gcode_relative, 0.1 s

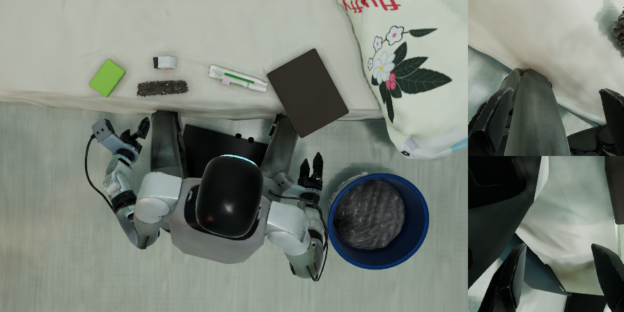R 143 -213 414, 91 10 -41, 41 -32 85, 59. L 113 285 443, 74 2 -67, 54 -61 57, 78. Camera 145 3 1895, -3 0 -100, 25 -97 -1

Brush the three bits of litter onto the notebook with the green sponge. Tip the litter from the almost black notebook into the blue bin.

T1 G91 G1 X8.7 Y1.3 Z14.2 A-3.8 B-2.2 C3.8 S56.9
T2 G91 G1 X0.3 Y17.6 Z5.5 A-1.5 B0.5 C6.4 S78.0
